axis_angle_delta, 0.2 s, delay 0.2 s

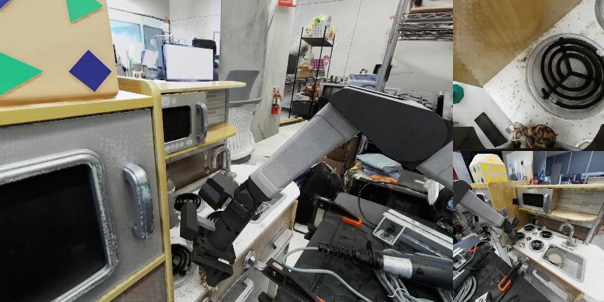R 502 121 22, 33 42 -84, 77 -64 -2, 47. Camera 245 401 481, 59 -72 -36, -76 -65 5

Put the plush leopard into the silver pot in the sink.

position: 2.0 -4.5 6.2; rotation: 0.07 -0.30 -0.95 6.1; gripper: 4.0
